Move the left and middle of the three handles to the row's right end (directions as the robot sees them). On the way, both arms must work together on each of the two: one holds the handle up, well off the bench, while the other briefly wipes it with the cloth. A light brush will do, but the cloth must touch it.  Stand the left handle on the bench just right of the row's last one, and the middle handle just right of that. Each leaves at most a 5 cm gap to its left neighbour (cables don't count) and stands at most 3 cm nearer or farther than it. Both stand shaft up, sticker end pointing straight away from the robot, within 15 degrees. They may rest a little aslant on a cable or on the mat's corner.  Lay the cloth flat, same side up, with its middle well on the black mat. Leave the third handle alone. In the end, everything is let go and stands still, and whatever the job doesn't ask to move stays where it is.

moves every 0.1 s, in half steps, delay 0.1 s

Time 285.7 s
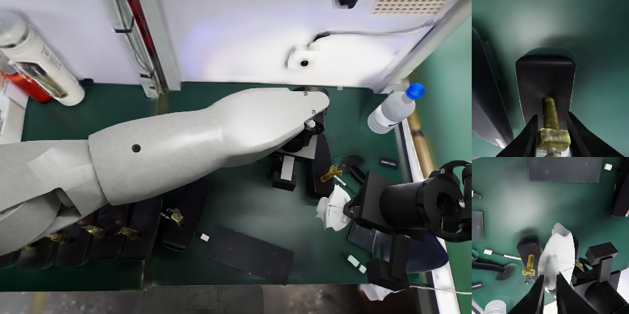C572 R551619265475596509408474530010e635551180 L533659304500600500402501522028e433590263

hold
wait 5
L500480500
L500460500
L494430500
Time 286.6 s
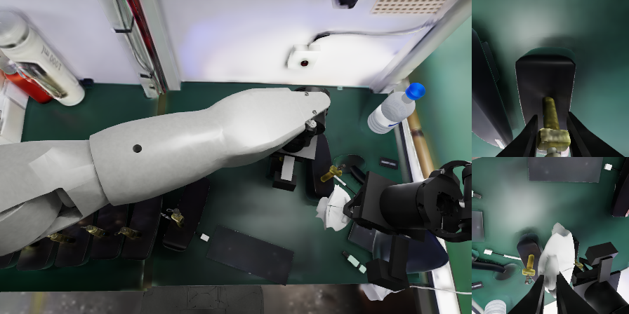C572 R551619265475596509408474530010e635551180 L532658302498600499403498522027e432589264

L494398504
R484502509 L460396505501502484490
R466504515 L428412498499504472490e367462518
R437506528 L389444486493504464490e322482500
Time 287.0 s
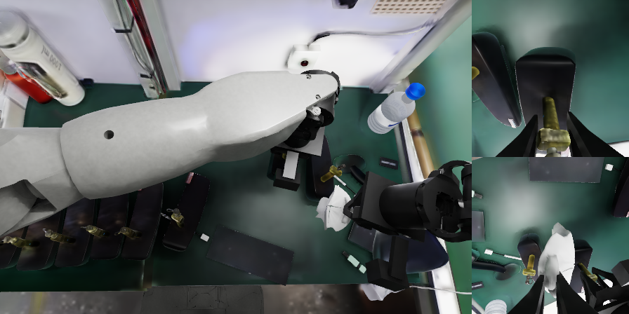C572 R550620266477597508408475530010e634554183 L530641300507600498403507525027e423586266

R419506537 L363458479491504462490e299498479
R441502528 L395468483493502470490e347500479
R439500528 L391460474491506462490e333506462
R461500521 L419468481493504472490e379502470
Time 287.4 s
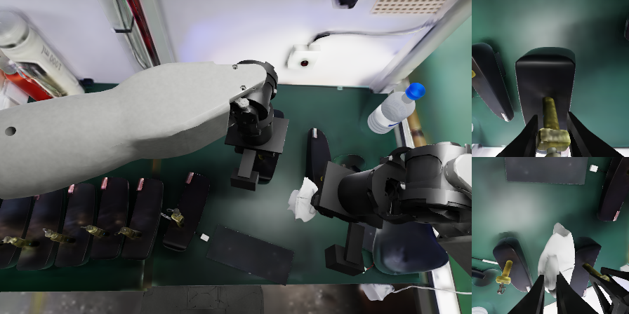C572 R538621270475597507408474529010e631564193 L515639298519598494405520525027e403585265

R441502530 L405466477491504468490e362504455
R449502524 L432476486495502478490
R439502530 L428476486495502478490e403498459
R431504532 L423474481493504474490
